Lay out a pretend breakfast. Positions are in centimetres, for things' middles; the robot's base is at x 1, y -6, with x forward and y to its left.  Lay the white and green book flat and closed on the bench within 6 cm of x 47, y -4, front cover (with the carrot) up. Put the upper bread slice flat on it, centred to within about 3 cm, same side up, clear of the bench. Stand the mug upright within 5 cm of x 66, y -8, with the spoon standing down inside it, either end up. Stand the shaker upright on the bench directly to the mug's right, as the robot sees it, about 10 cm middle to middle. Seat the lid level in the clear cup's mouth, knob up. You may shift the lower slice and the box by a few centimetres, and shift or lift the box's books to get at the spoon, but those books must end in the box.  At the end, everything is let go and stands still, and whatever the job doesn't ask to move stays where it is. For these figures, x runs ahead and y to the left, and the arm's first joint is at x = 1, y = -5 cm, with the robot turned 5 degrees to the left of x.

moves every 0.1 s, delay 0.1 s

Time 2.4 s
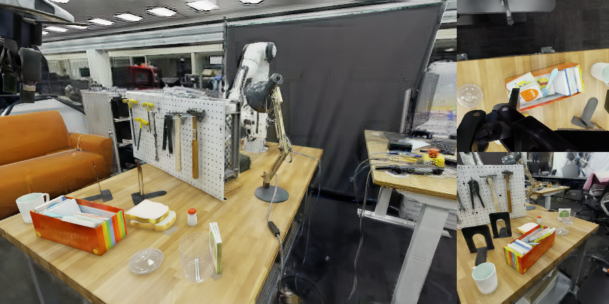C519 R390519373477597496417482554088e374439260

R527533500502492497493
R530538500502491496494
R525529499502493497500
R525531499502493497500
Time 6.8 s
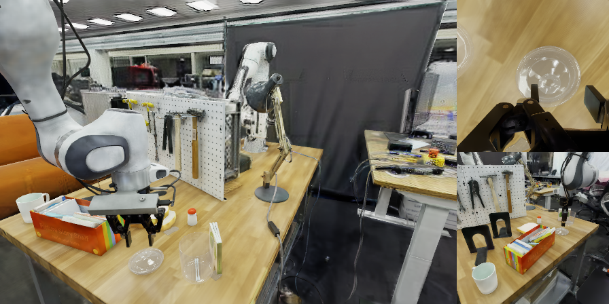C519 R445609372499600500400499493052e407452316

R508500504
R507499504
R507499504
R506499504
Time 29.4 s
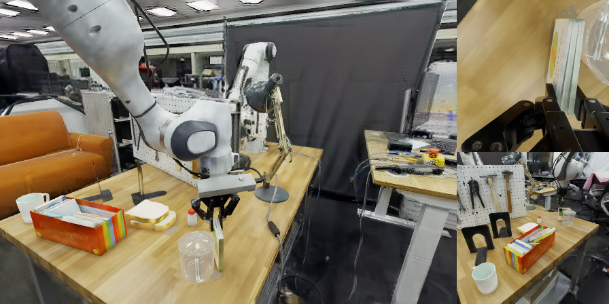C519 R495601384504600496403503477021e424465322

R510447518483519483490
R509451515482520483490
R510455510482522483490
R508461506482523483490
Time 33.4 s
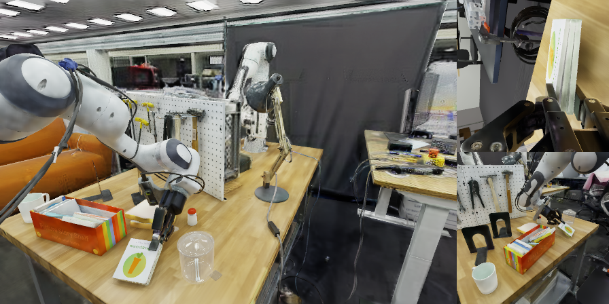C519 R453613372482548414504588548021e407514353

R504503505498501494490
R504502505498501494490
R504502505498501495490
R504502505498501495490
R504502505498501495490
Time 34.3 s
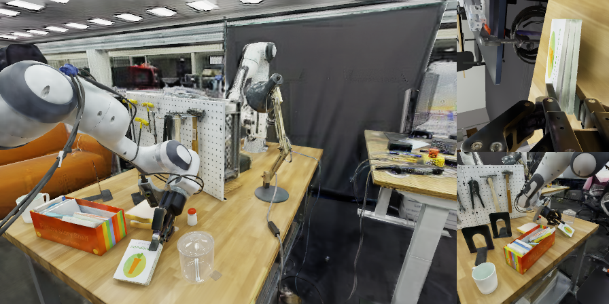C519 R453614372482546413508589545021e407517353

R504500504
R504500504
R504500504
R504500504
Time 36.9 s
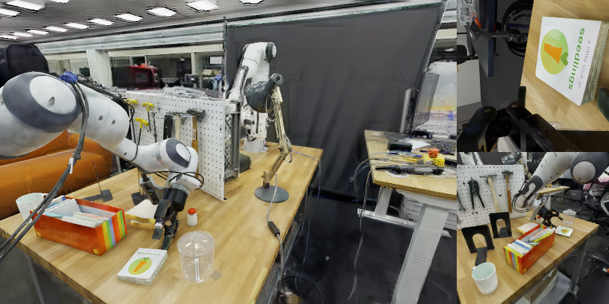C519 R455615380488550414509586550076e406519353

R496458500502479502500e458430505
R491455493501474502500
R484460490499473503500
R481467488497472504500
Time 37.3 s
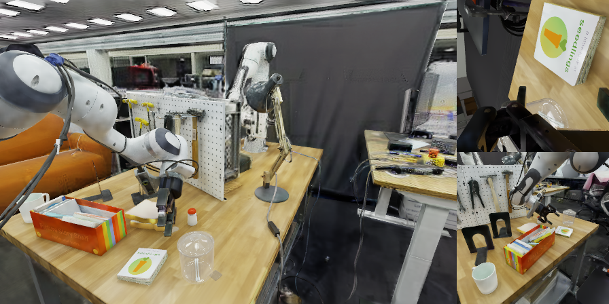C519 R456607386508556417499583556076e398510354

R482474492496472504505
R485478498497472504505
R487480506497472504505
R488480512498472504500
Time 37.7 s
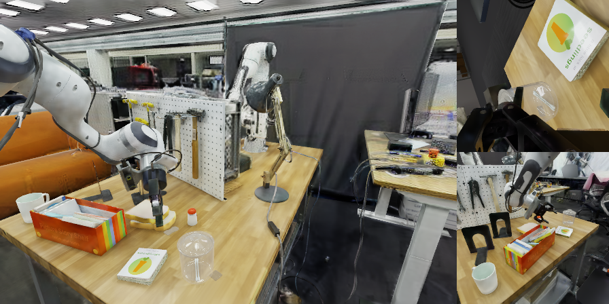C519 R451604391530557423483582554081e386499354

R487481517498472504500
R486482521498472504500
R483483524497472504500
R481484526497472504500
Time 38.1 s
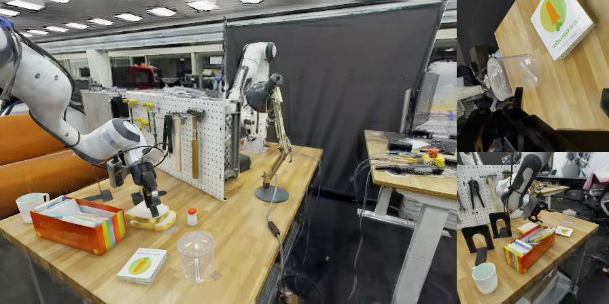C519 R447601404551559438467581549081e378494353

R485487514496480504500
R484488514496481503500
R483489517496480503500
R485490515496482503500
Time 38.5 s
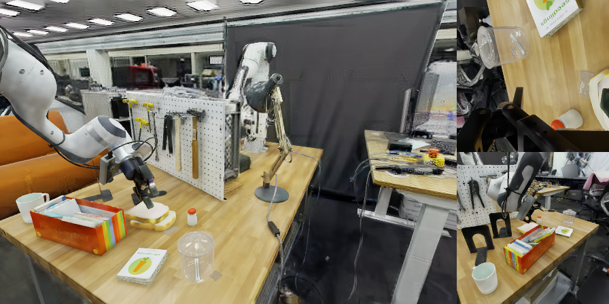C519 R443600412560560448458580543081e373492352

R480490517495482503505
R477490520495481502505
R477490521496481502500
R475492524496480502500
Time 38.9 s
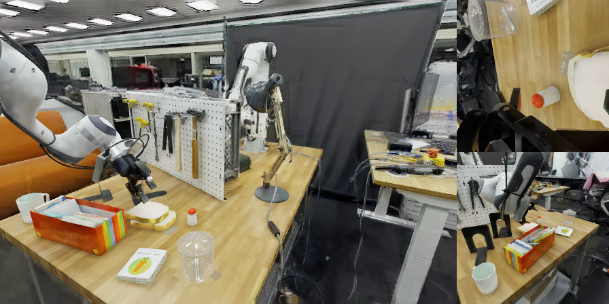C519 R437600422567562459450579536087e370491351

R477494523496481501500
R479495520495483501500
R484495514495486501500
R490500508495488500500
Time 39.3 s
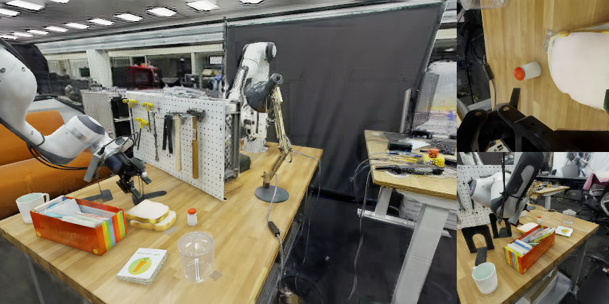C519 R429600430572563471444578528087e367491350

R494504504495490500500
R497507500495491499500
R498509497495493499500
R499509495495493499500
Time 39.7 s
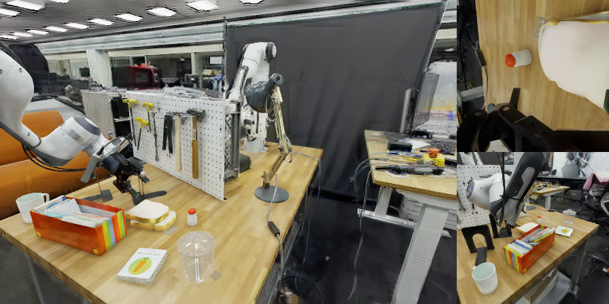C519 R427602433573563476441577524087e366492350

R498508495495494499500
R498506495495494498500
R498506494495494498500
R499504494495494498500
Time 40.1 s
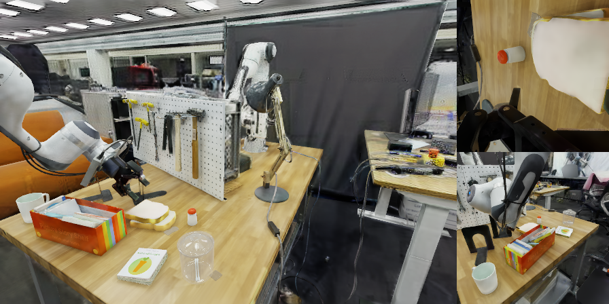C519 R426605434574563478440577522087e365494351

R500501493495495498500
R501499492495496499500
R501497491495497499500
R501497491495497499500
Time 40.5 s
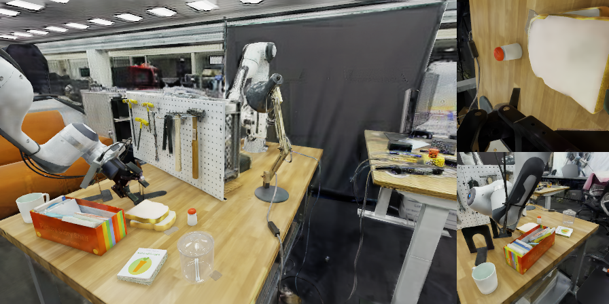C519 R426606435575563480440577521087e365494351

R501497491495497499500
R501497491496498499500
R500496492497499500500
R500495494
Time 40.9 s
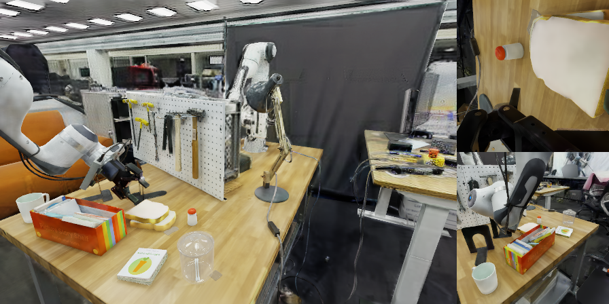C519 R426607434576562480441579517087e365494351

R499495496
R499495497
R500497498
hold
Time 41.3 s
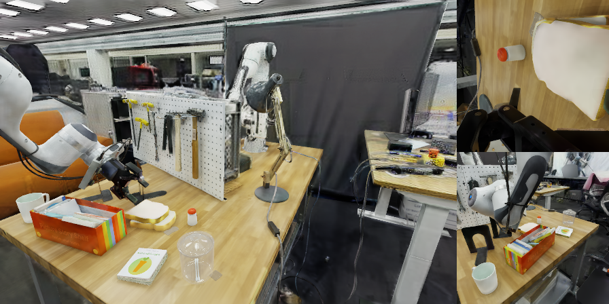C519 R426605433576562479440579516087e365493350

hold
R501502500
R501502501
R501502501
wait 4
R500501502
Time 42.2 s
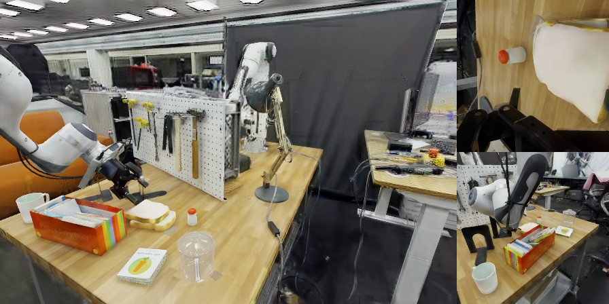C519 R426606432575562479440578516087e365493350

R500501502
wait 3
R500511502
R499521502
R499520503
R500524504
R501524505
R502523506
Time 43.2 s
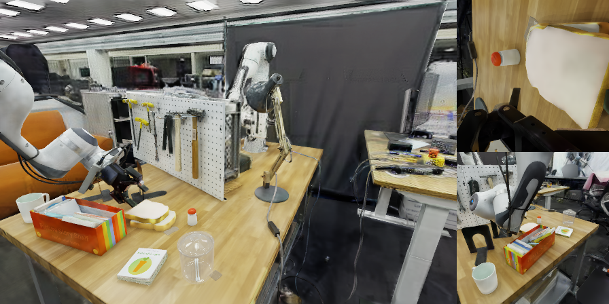C519 R426611431576561478440579514087e365496351

R501518506
R504513505503501500500
R506509504503501500500
R508507503503501500500
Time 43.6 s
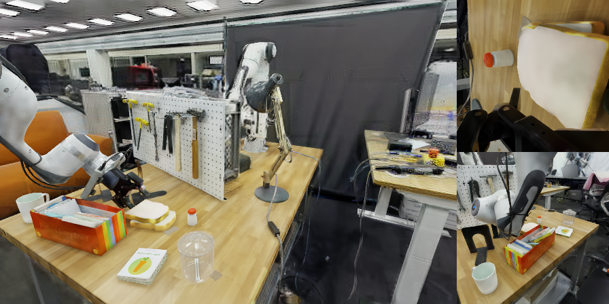C519 R427615431576561478441579514087e366499352

R507506504503500500500
R508505503503500500500
R508504503503500500500
R510503502
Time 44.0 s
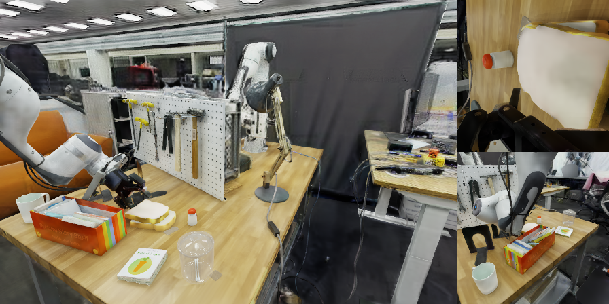C519 R429616431576561477440579514087e367500353

R508502502
R506502502
R504502502
R502502502
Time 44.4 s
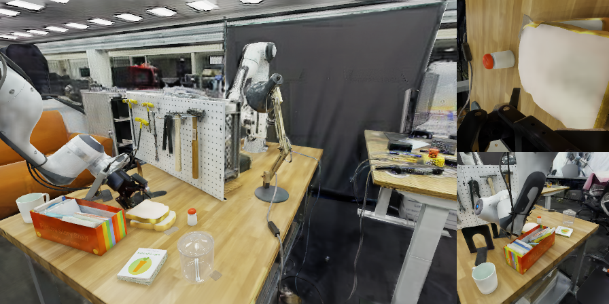C519 R430616431576561477440579515087e367500353

R502502502
R502501501
R502500500
R501500499
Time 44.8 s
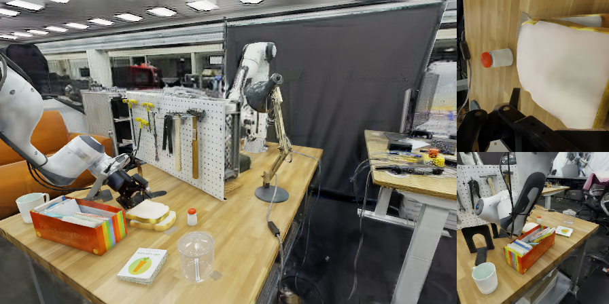C519 R431617432576562479440578516087e367500353

hold
R499499499
R499499499
hold
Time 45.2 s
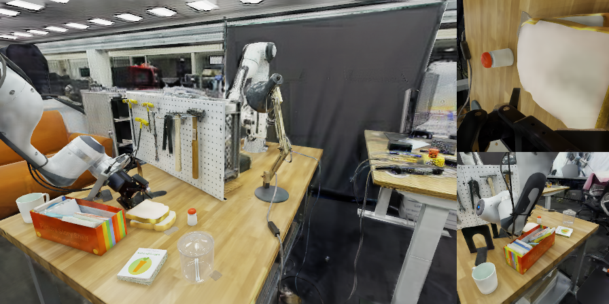C519 R431616432576562479441579516087e367500353

hold
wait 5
R501496500
R502492499
R499488500500500501493
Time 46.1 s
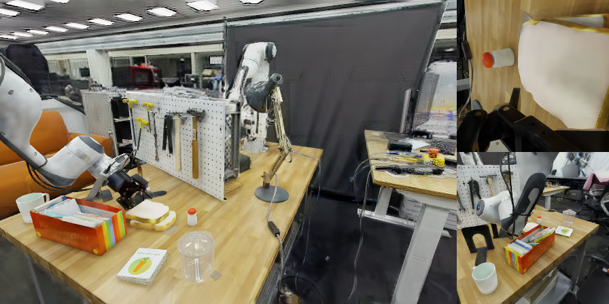C519 R431616432576561479441579516087e367500353

R496484500500500501493
R492483500500500501478
R490483500499500501484
R489484498499500500471
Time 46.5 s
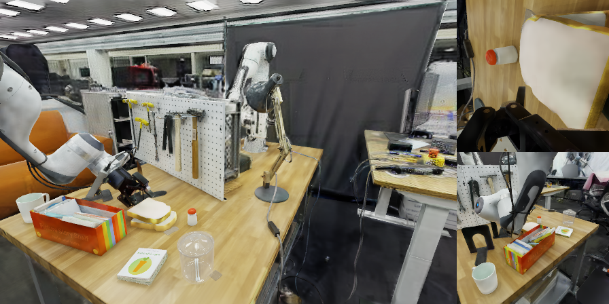C519 R430613433576562480441579517067e367498352

R489485497498500500481
R491485495498501500469
R493484495497501500476
R495483495497501500469
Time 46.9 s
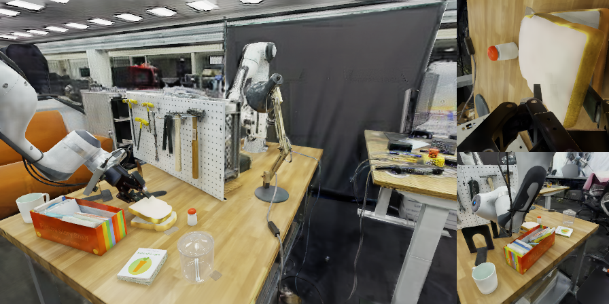C519 R428611434576562481441579517033e366497352

R496482494497501500479
R497480494497501500471
R498478493497501501481
R503469492496499496485
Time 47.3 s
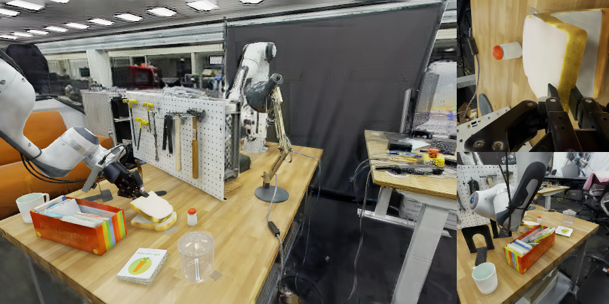C519 R427608434576562481441579518013e365495351

R507462490495497492487
R512458485494495490488
R514457480494493489490
R510468481495495492490
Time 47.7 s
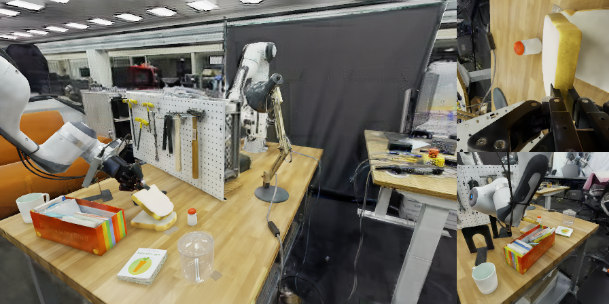C519 R431598433583554483448584514010e363491349

R505479484496498496491
R500488489
R499493493
R499494495
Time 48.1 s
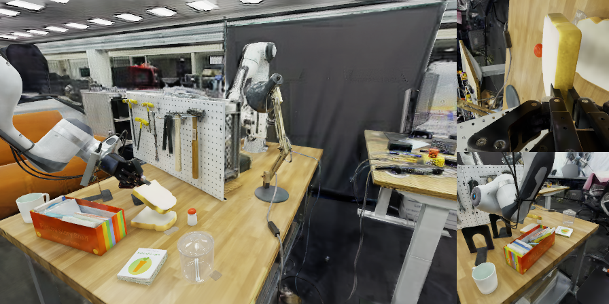C519 R433595430585551483451586510010e361487347

R499494496
R499494497
R499495498
R499496498
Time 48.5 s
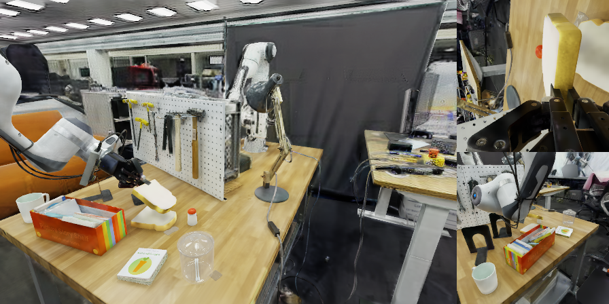C519 R433593430585551483451586510010e361486347

R499498499
hold
hold
hold
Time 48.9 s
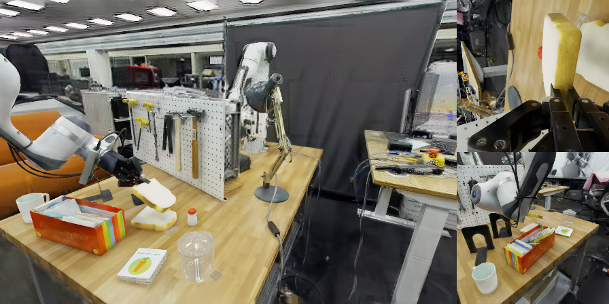C519 R432592429585550483451586510010e361486346

hold
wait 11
R502497487500494500491
R504493473500488501491
R503491466501486502491
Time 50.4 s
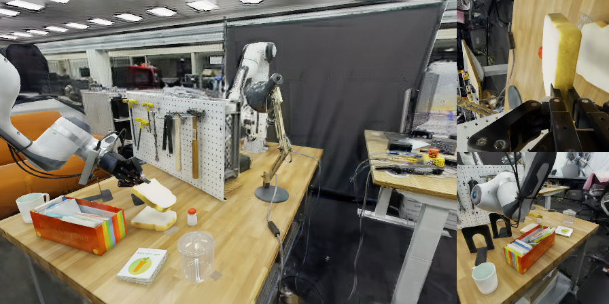C519 R433593429586549486451587506010e361483345

R502487454502485503491
R499483446503484504491
R498485447503486504491
R496487442503485505491
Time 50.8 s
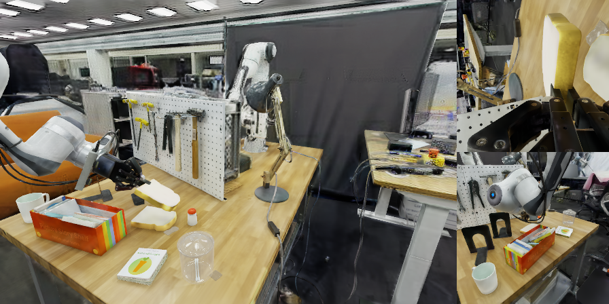C519 R436589420588548500452588497010e361473338

R496488440502484506491
R496491446502486506491
R495493443502485507491
R494494442502484507491
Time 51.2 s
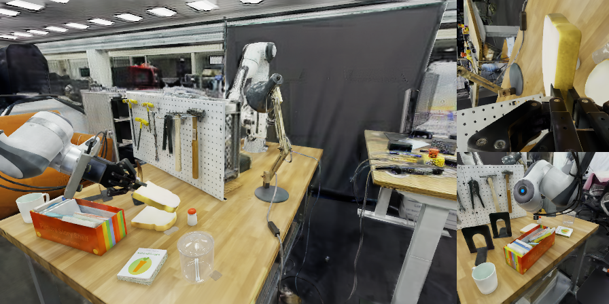C519 R437586408586548515453588488010e361462329

R493496450502487506491
R492498446502486506491
R490499445502484506491
R491501455502488506491
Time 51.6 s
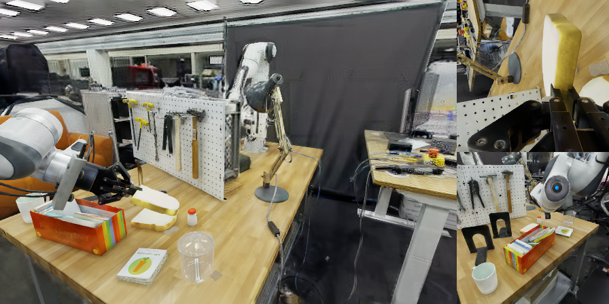C519 R438584397583547531457588480010e365454320

R490504450502487506491
R490506448502485505491
R491505457502488504491
R492511453502489504491
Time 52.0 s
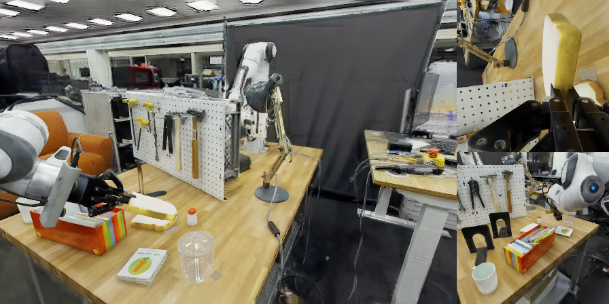C519 R437585386576548544460587472010e369449314

R491516454503488503491
R492517457503489503491
R494525460503492502491e492506509
R494529466502495502491
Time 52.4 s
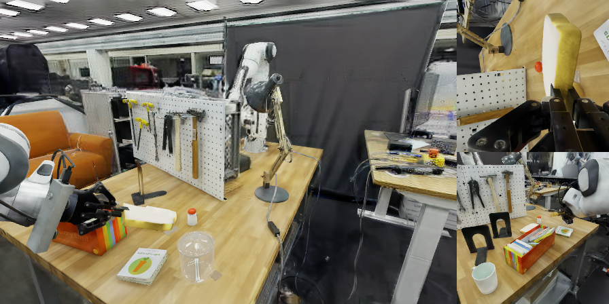C519 R435589377569548554464588469010e370448313

R496532471502496501491
R500528476
R503527480
R505525483
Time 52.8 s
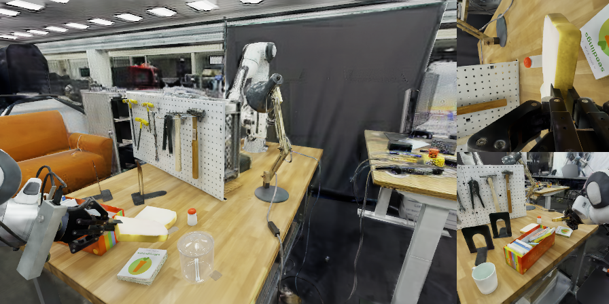C519 R432596373566546559466589468010e366452318

R506523485
R507520488
R508518489
R508514490500503502491
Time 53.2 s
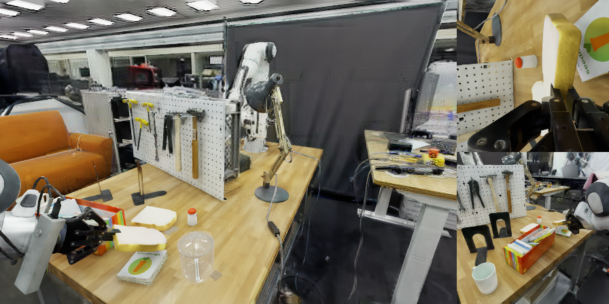C519 R432601371566546560467589468010e362456323

R508513490500503502491
R508513490500503502491
R508514491500503501491
R508512491500503501491
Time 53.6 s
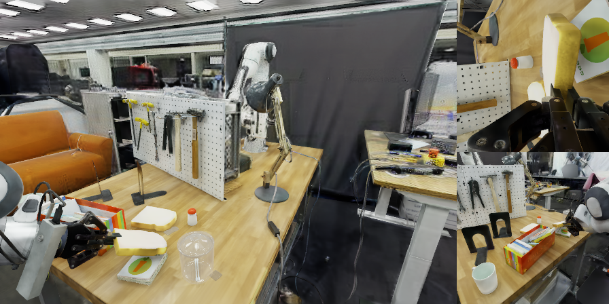C519 R432603371565547560467588468010e360459326

R508510491501503501491
R508507490501503501491
R508505490500503502491
R508504490500504502491
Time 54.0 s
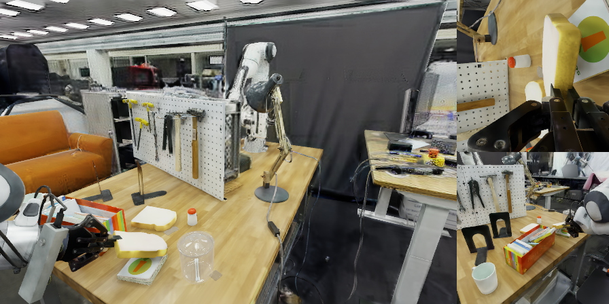C519 R432605371565546560467589468010e359461328

R508503490500504502491
R507503491500503502491
R505502492
R503501494
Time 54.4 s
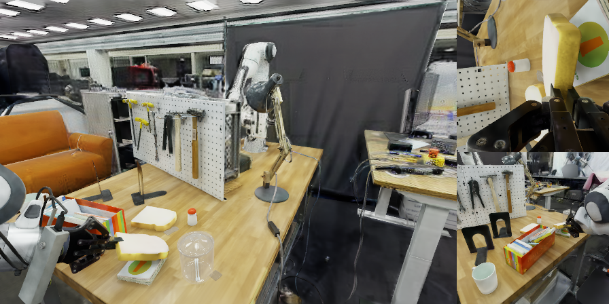C519 R433605370566546559465589469010e359462328

R501501496
R500500497
R500499497
R500499498
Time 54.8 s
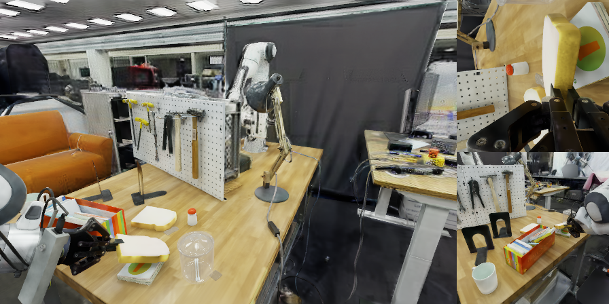C519 R434606369566547558464588469010e359462329

hold
R498499500
R498499501
R498499501
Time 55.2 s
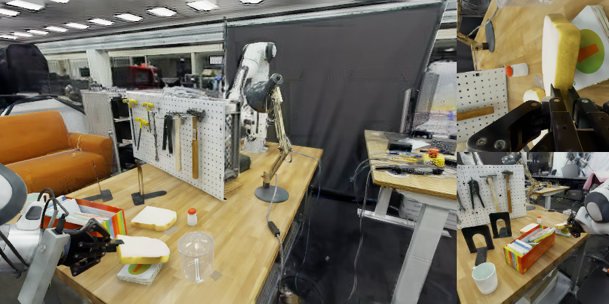C519 R434606369566547558464588469010e359462329

R498499501
R498499501
R498499501
R498499501
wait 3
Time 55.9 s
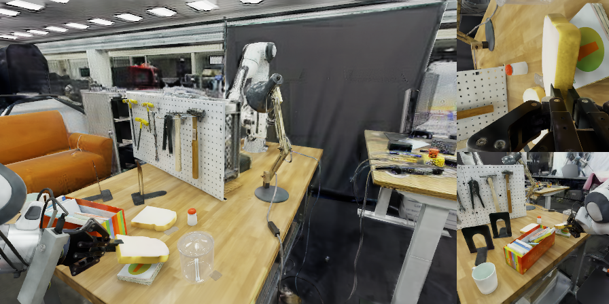C519 R433606369566547558464588469010e359462329

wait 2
R501500499500501499514
R501501500500501499513
R501505499500501499520
R501509499500501499512
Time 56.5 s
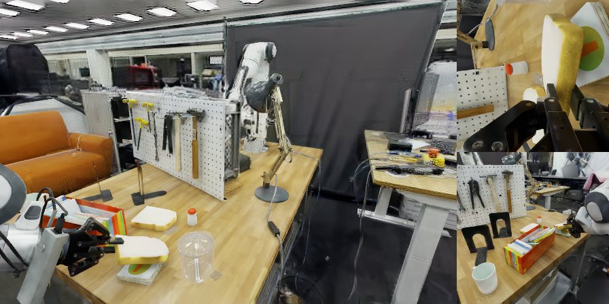C519 R433606369566547559464588469023e358462329

R500515499500501499512
R500521498500500499507
R500526499500501499509
R502529500
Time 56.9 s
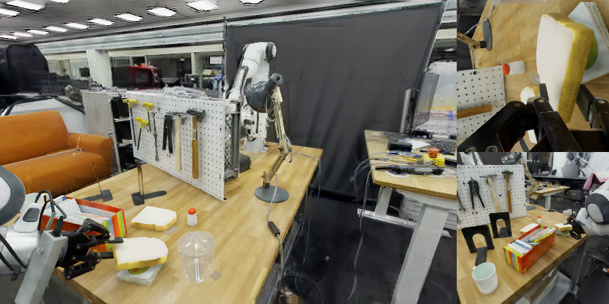C519 R432608368565549558463587468036e357464330

R503528502501501498506
R504527502
R502522499
R500517497
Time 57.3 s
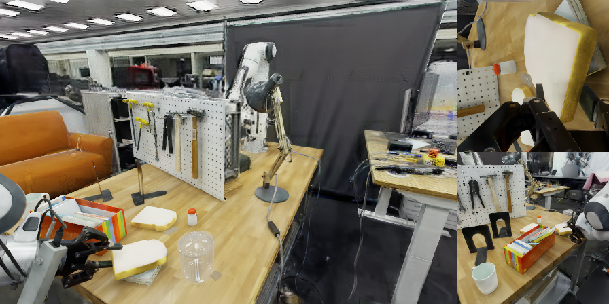C519 R431613367565549558463587468042e354469333

R495507493500501498500
R491498490500501499500
R489474492497503502500
R487452493495505506500
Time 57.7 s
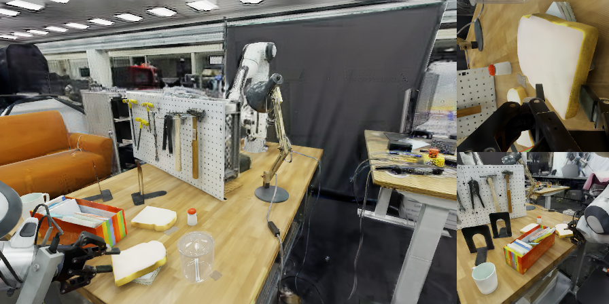C519 R429613365565550557462587467042e356465329

R472438499494509511506
R457432503495512516506
R439437507496514520510
R447453508498510517505
